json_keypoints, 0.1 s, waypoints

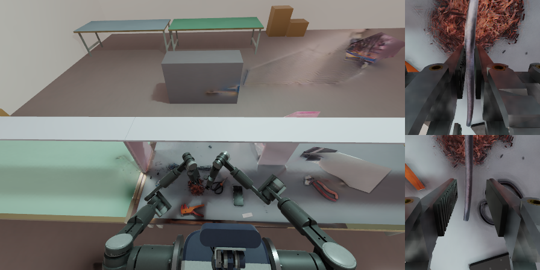R 462 59 122, 7 15 -99, 92 -40 0, 31. L 493 140 85, -7 -16 -99, 92 -40 0, 8. Camera -41 52 1238, 67 5 -74, 4 -100 -3
{"right": {"points": [453.7, 40.4, 240.8, 438.5, 68.7, 122.4, 485.0, 48.4, 122.4]}, "left": {"points": [501.5, 158.5, 203.7, 506.3, 134.0, 85.5, 480.4, 145.3, 85.4]}}

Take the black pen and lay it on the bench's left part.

{"right": {"points": [455.6, 35.0, 245.6, 440.7, 72.4, 127.0, 495.6, 26.5, 127.2]}, "left": {"points": [493.4, 231.2, 193.4, 490.2, 208.0, 75.2, 473.0, 220.6, 75.1]}}
